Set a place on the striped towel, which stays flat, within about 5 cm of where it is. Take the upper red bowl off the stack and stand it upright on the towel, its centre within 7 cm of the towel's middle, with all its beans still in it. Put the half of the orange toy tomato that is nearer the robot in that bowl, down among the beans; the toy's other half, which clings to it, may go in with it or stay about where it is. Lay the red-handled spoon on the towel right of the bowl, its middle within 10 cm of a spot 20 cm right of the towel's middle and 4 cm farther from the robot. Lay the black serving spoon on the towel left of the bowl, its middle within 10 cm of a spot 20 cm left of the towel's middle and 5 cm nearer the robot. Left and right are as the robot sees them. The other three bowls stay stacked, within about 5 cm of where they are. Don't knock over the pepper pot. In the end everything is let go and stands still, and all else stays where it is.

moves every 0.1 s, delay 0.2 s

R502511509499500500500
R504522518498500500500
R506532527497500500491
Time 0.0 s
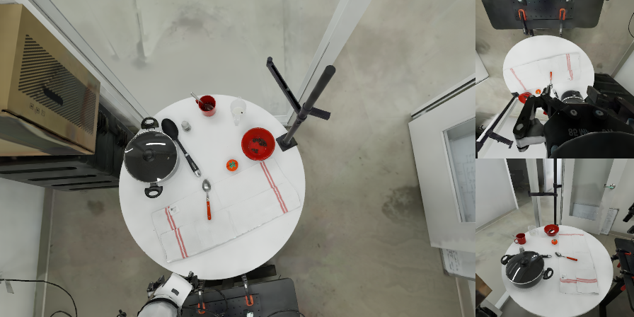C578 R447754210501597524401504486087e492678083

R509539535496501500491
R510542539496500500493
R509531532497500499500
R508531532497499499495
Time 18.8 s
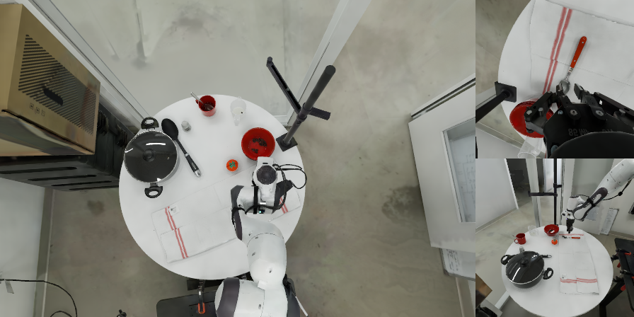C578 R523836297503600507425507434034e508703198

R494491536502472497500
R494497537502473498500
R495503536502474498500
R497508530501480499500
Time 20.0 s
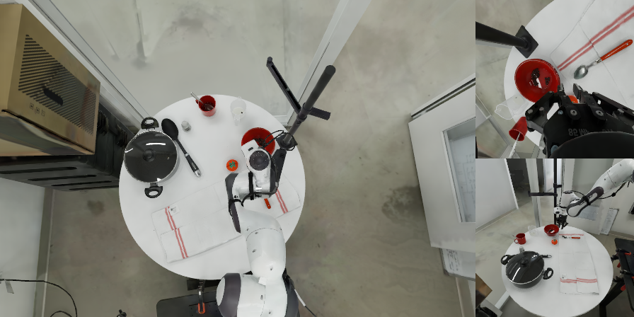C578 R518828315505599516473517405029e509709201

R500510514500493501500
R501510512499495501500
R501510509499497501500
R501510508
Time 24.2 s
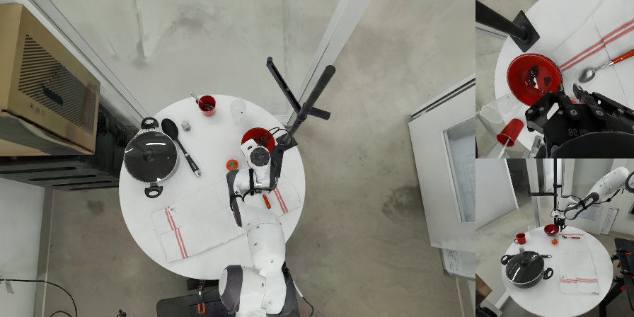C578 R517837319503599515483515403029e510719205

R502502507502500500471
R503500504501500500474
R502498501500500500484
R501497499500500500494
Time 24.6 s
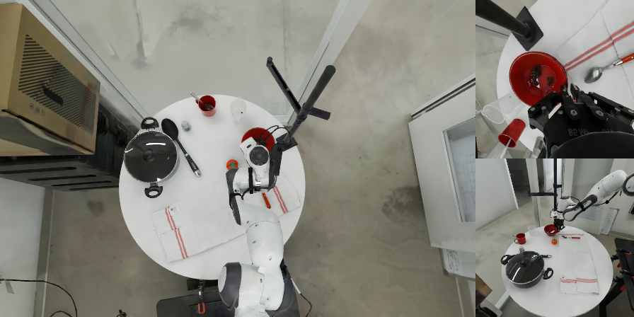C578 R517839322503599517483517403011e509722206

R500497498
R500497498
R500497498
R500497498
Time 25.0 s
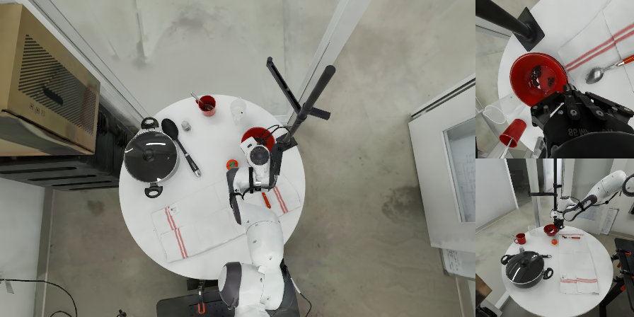C578 R518839323503598517483517403004e509722206

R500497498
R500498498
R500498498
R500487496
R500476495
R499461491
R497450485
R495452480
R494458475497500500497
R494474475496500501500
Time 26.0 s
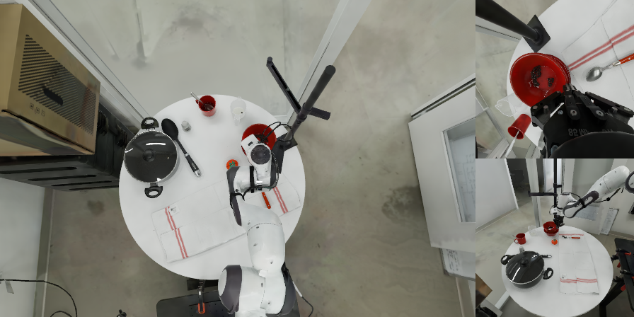C578 R518830324503598520483520403002e509717204

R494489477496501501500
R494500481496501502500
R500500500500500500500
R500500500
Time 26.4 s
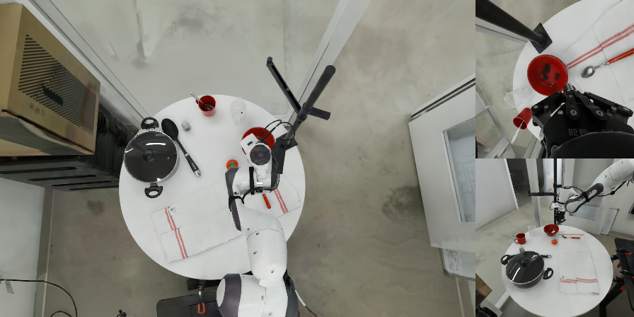C578 R518820322505598520485521403000e509709201

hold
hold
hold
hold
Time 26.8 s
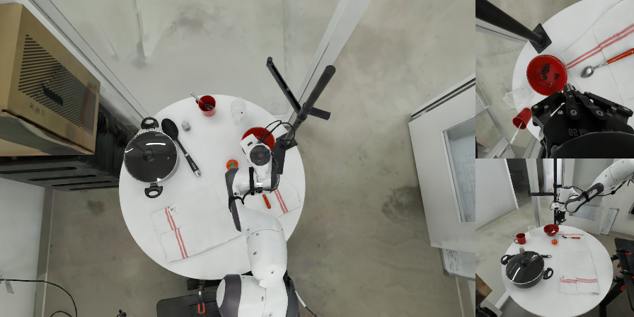C578 R518820322505598520485521403000e509708201

R498514500499500501514
R497527500498501501514
R497526500498501501512
R497533502497501501514
R498533505498501501512
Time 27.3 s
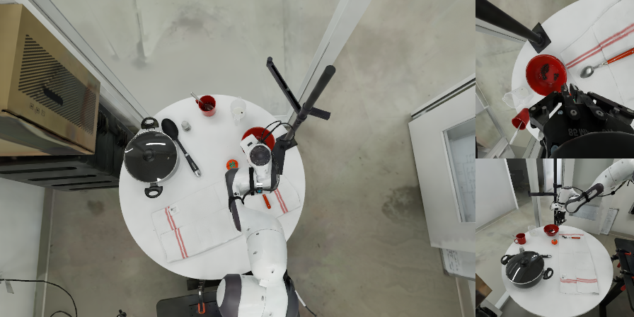C578 R518822321504598519485520403014e509709201

R498530508498501501509
R499528509
R500525510
R500522510
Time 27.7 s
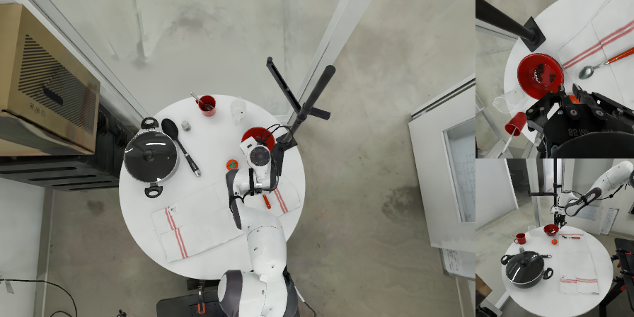C578 R517829320503599517484517403027e509713203

R500518509
R500516508
R500515508
R500516507
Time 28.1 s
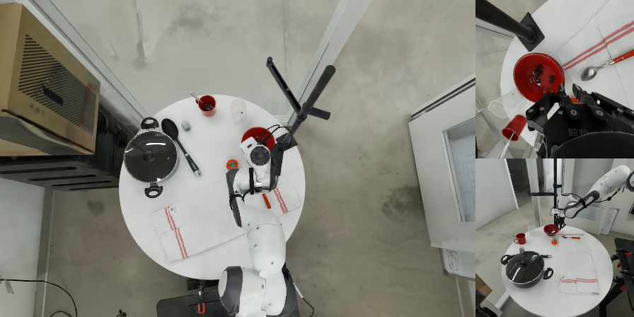C578 R517834321502599516484517403026e509717204

R500517507
R500516507
R500514507
R500511507
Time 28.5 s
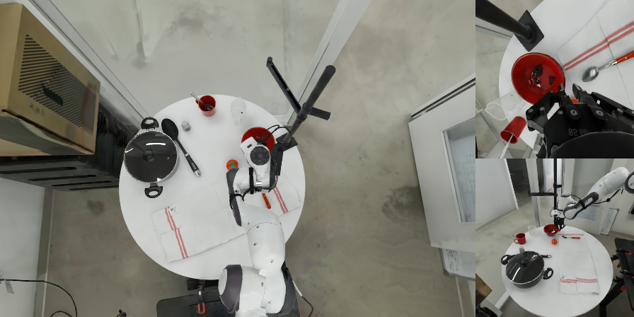C578 R517836321502599516483516403026e509719205

R500509507
R501508506
R501507506
R500507505
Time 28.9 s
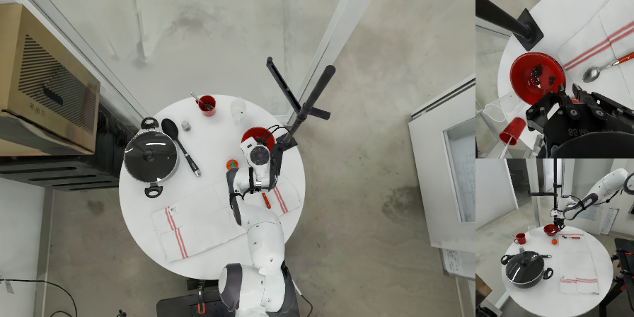C578 R517837322502599516483516403026e509721206

R499505503
R499503502
hold
hold
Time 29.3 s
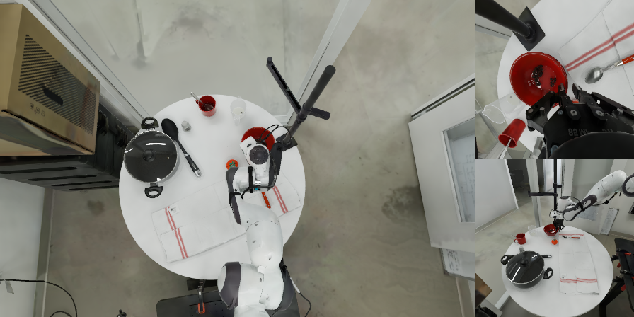C578 R517839323503599516484517403026e509722206

R501498499
R500499498
R500499497
R499499497
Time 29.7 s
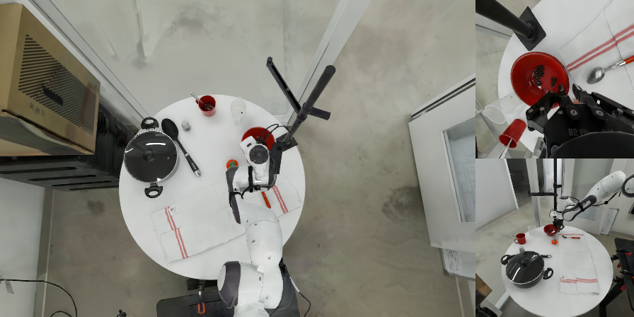C578 R517839324503599517484517403026e508723207

R499499497
R500499497
R500499497
R500499497
R500499497
R500499497
R500499497
R500499497
R500499497
R500499498
R500499498
R500498498
R500498499
R500498499
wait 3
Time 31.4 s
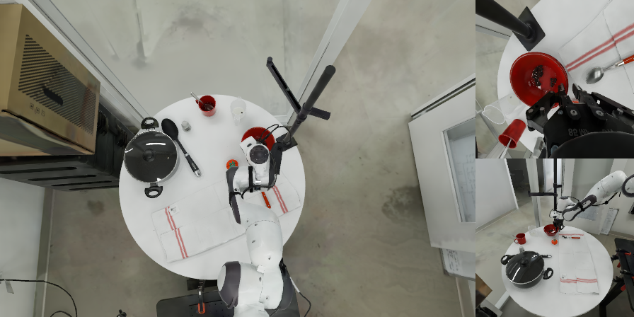C578 R517839323503599516484517403026e508723207

hold
hold
R500501500500500500474
R500500500501500500474
R500500500501500500477
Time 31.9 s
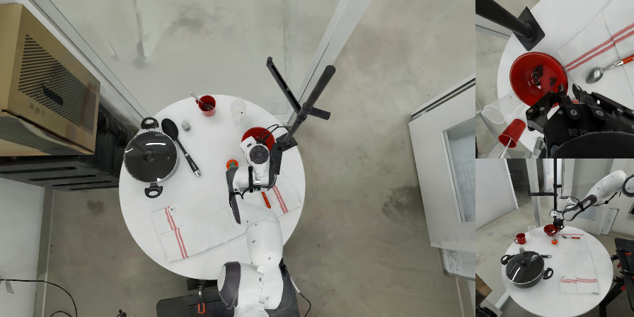C578 R517839323503599516484516403026e508723207

R500500501501500500487
hold
hold
hold
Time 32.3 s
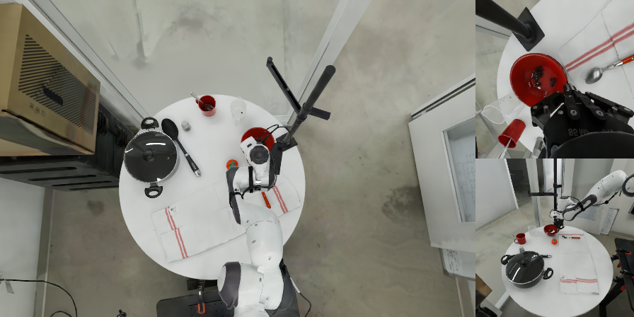C578 R518839322503599516484516403003e509722206

hold
hold
hold
hold
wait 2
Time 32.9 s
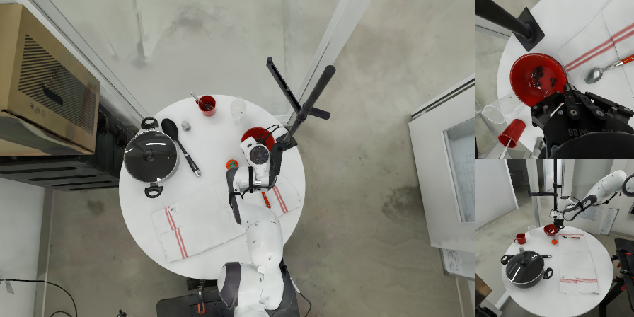C578 R518839323503599516484517403003e509722206

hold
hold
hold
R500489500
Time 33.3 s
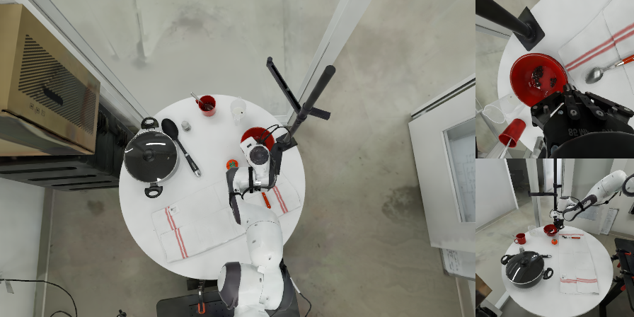C578 R517839323503599517484517403003e509722206

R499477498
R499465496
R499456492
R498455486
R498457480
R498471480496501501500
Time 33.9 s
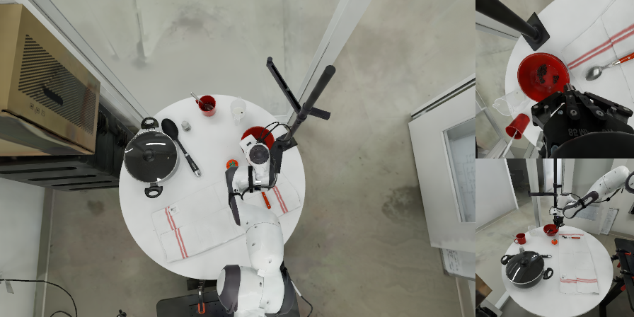C578 R517830324503598519485520403000e508717205

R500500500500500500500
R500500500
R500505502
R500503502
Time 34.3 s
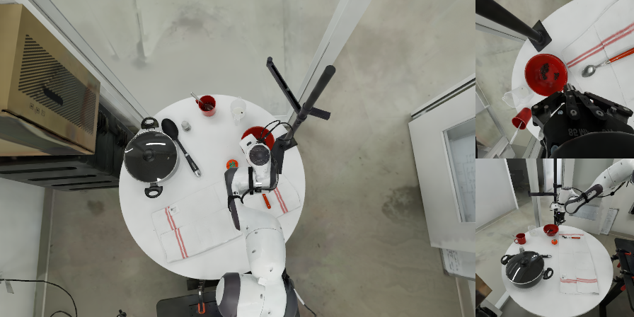C578 R517822322504598520485521403000e508709202

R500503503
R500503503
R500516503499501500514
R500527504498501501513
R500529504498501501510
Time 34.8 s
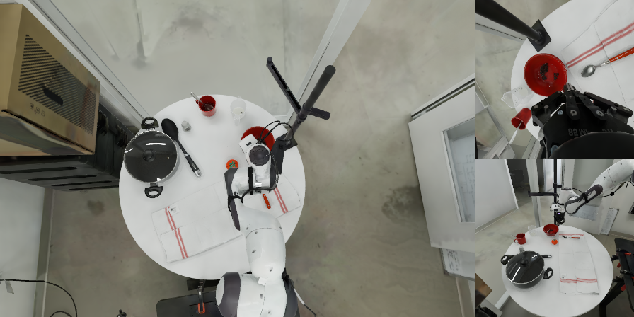C578 R517822322504598520485520403001e509710202

R501531507498501501510
R502528510499501500508
R503525512499501500509
R503519513
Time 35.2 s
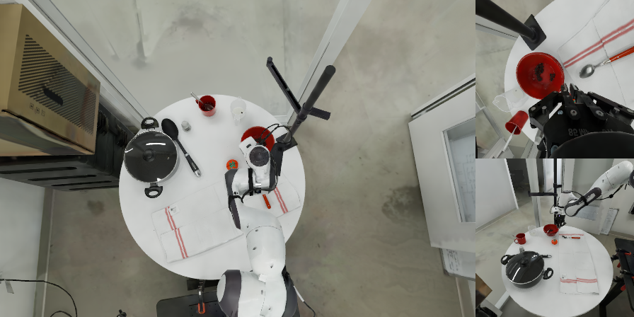C578 R516828320502598518484518403013e509712203

R503517513
R503515512
R504514511
R504515510
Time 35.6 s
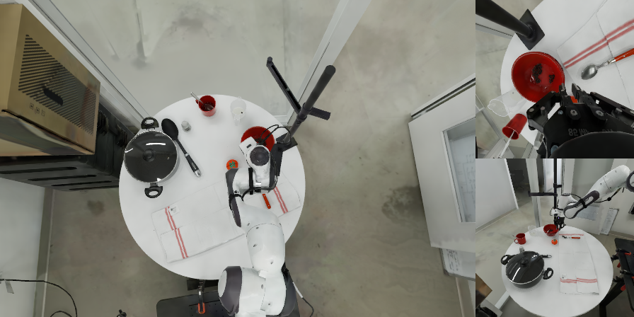C578 R516834321501599517484517403022e509717205

R504515510
R504515510
R504513510
R504510510
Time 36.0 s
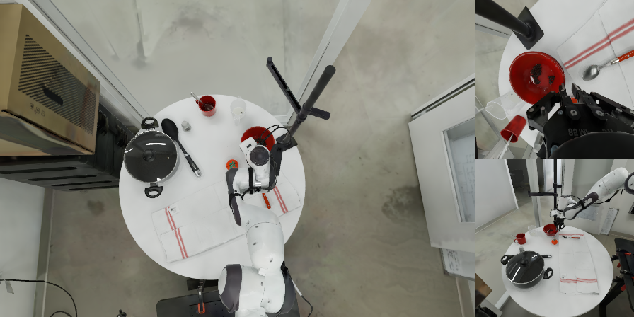C578 R516836322501599517483517403022e509719205

R504507510
R504506509
R503505508
R503505508
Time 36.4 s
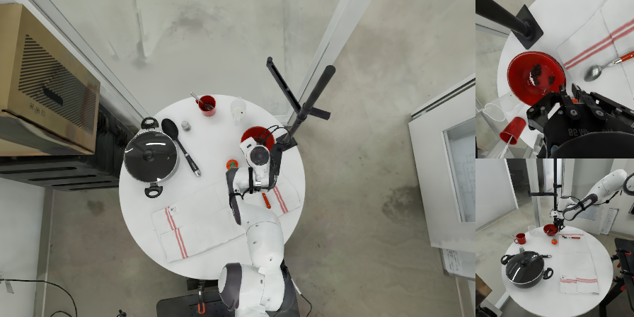C578 R516838322501599517483517403022e509721206

R503505507
R502503506
R502501503
hold
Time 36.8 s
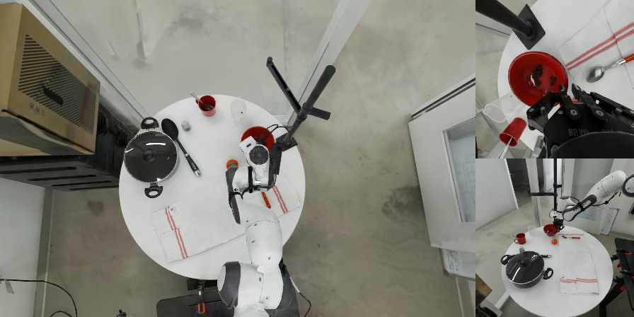C578 R517839324502598517484517403022e508723207

R501498499
R501498497
R500499497
R499499497
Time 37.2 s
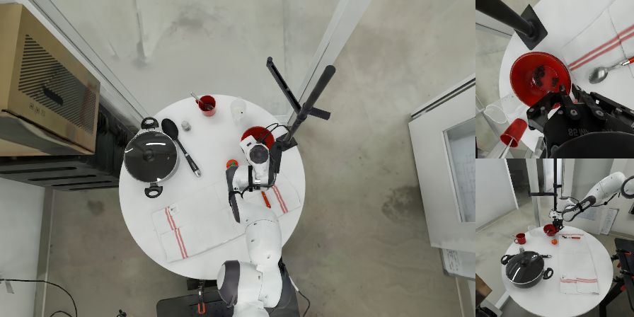C578 R517840325503598518484518403022e508725207

R499499497
R499499498
R499499498
R499499498
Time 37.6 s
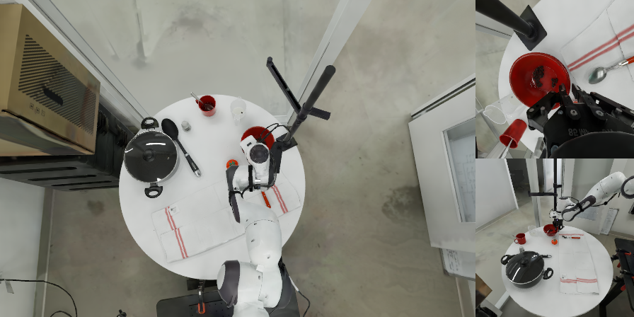C578 R517840324503599517484517403022e508724207

R499499498
R499499498
R499499498
R499499498
R499499498
R499499498
R499499498
R499499498
R499499499
R499498499
R500498499
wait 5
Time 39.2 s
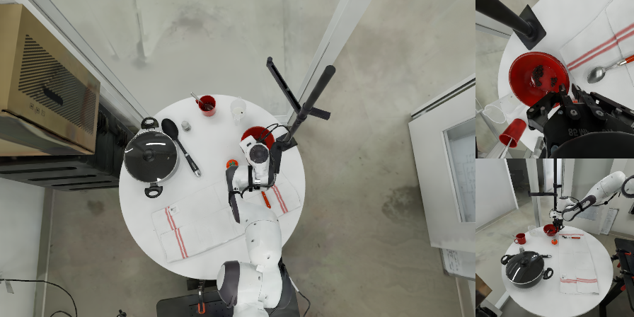C578 R517839324503599517484517403022e508724207

hold
R501499500
R501498500
R500498500
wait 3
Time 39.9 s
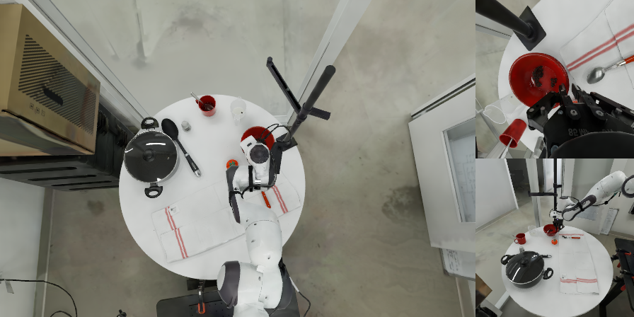C578 R517839324503599517484517403022e508723207

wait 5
R500500500500500500478
R500500500500500500478
R500500500500500500481
R500500500500500500491
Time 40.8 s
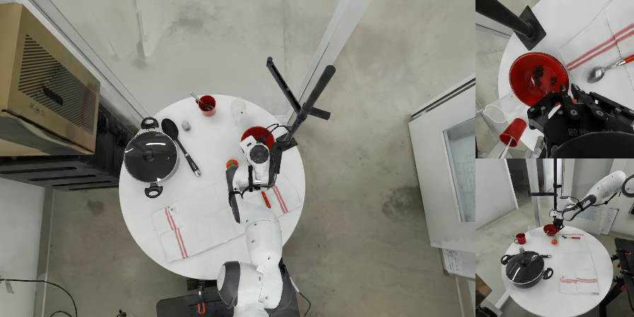C578 R517839324503599517484517403019e508723207

hold
hold
hold
hold
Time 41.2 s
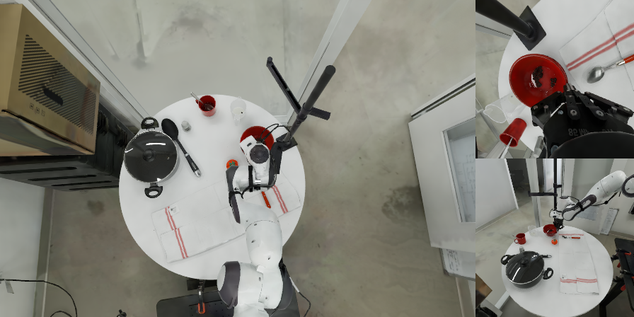C578 R517839324502599517484517403001e508723207

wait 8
R500499500499500500499
R500497500497500500499
R500496500496500500499
R500494501495500501499
R501493502495500501499
R501493504495500501499
R501494505496500500499
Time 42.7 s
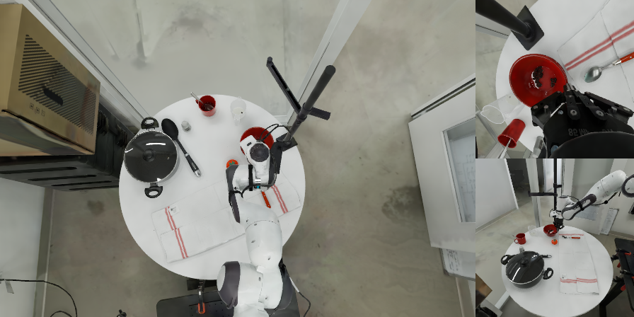C578 R517838323502599513483514402001e508723207

R501497506
R501500507
R500501507
R501502507
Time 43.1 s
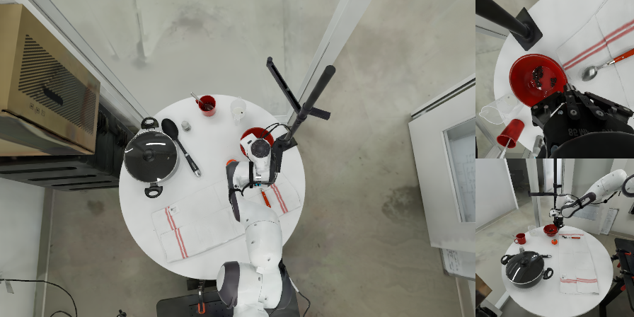C578 R517836322501600510483510402001e508723207

R501502508
R502501507
R502500506
R502499504
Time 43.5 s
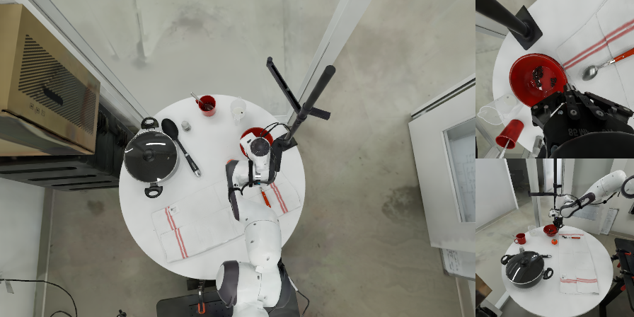C578 R517836322501600509484509402001e507724207

R502499502
hold
hold
R501499499
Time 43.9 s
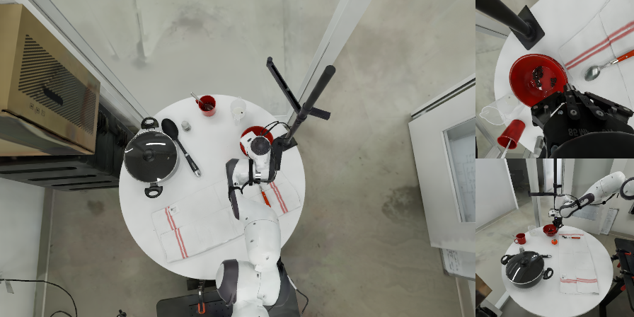C578 R517836324501600509483509402001e507726208

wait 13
R500499499500500500514
R500499499500500500514
R500499499500500500512
hold
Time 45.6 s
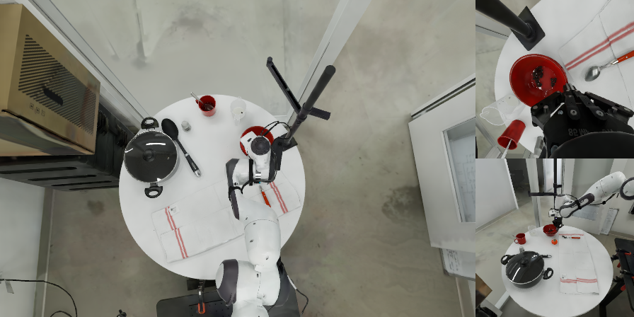C578 R517836324502600509483510402007e507726208

R499501498
R499502498
R499502498
R499501498
hold
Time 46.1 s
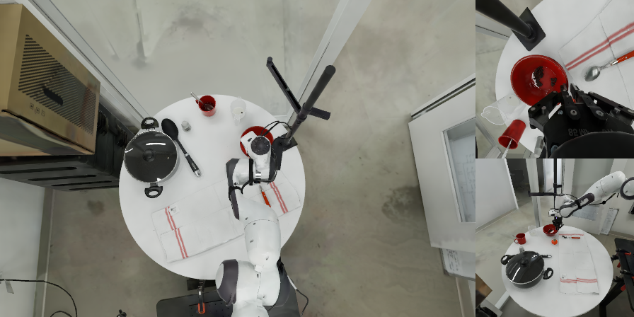C578 R517836324502600510483510402015e507726208

hold
hold
hold
hold
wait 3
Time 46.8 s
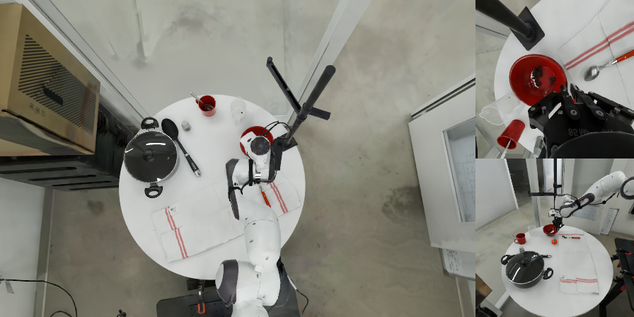C578 R517836324502600509484509402015e507726208

R500502501502500500504
R499503501504500500500
R498504501505500500500
R498505501506501499500
R498505500505501499500
R498504500505501499500
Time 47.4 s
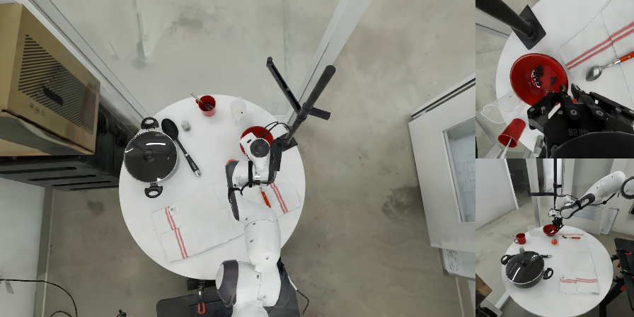C578 R517837324502599512484512402019e507725208

R499503500503501499500
R499502500
hold
hold
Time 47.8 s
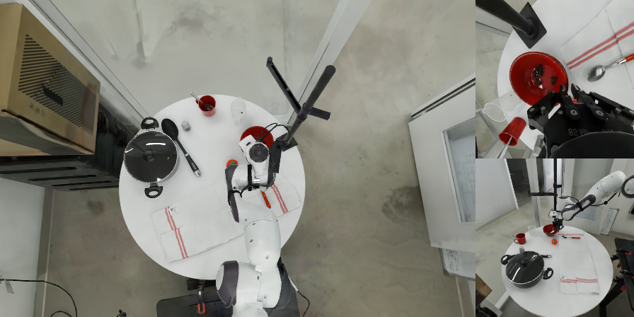C578 R516839324502599516484516403019e507724207

hold
hold
hold
hold
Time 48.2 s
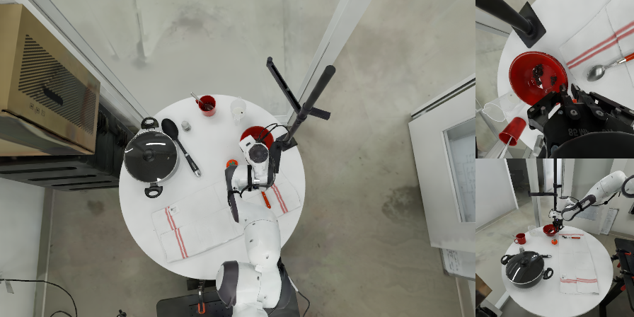C578 R516839324502599516484517403019e507723207

hold
hold
hold
hold
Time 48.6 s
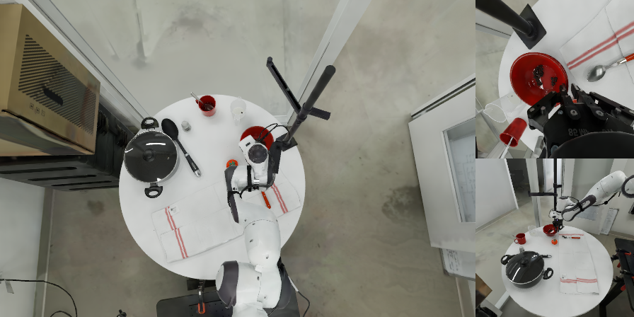C578 R516839324503599517483517403019e507723207

hold
R499499500
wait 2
R500500500500500500481
R500500500500500500481
R500500500500500500484
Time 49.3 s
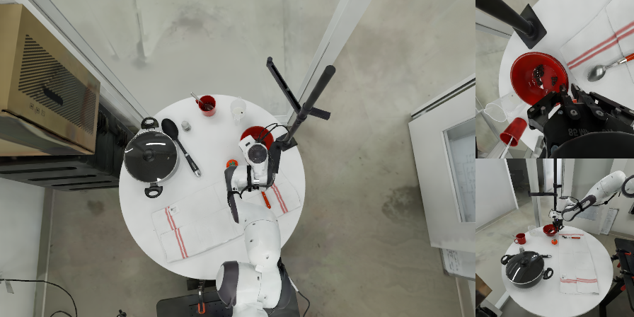C578 R516839324503598517484517403018e507723207

R500500500500500500494
hold
hold
hold
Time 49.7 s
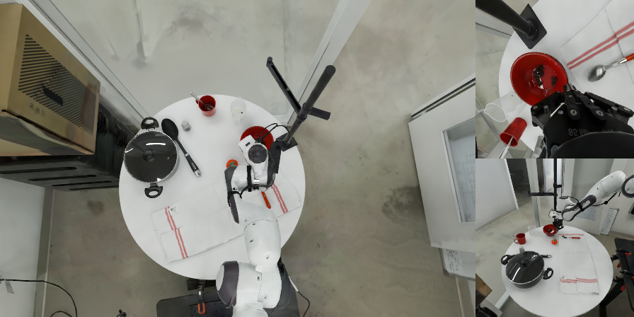C578 R516839324503598517484517403002e507723207

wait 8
R500498500
R500497500
R500494499
R500491499
R499487498
R499483497
R499478495
R499473493
